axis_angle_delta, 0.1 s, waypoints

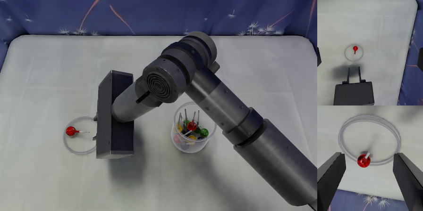R 479 147 85, 13 46 -88, -99 -2 -16, 39. L 456 384 415, 28 -2 -96, 96 0 28, 80. Camera 279 29 601, 45 -4 -89, -3 -100 3

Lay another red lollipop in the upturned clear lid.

right position: 0.6 -7.1 3.5; rotation: -0.49 -0.26 0.83 24.8; gripper: 4.0
left position: -0.2 0.1 -0.1; rotation: 0.83 0.52 -0.22 0.1
